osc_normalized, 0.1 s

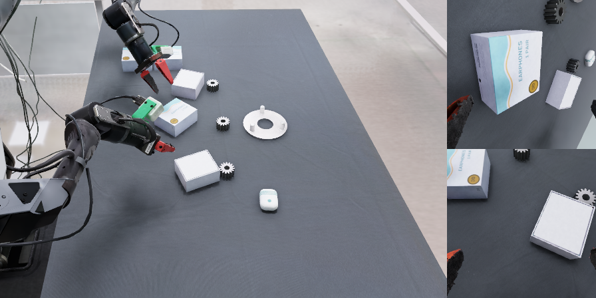R 324 -210 144, 52 49 -71, 69 -73 0, 99. L 346 56 117, 49 -51 -71, 47 -54 70, 99. Camera 369 -921 820, 12 70 -71, 99 -14 4

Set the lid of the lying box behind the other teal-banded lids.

[0.000, 0.000, 0.000, 0.000, 0.000, 0.000, -1.00, 0.087, -0.049, -0.024, 0.195, 0.179, -0.043, -1.00]
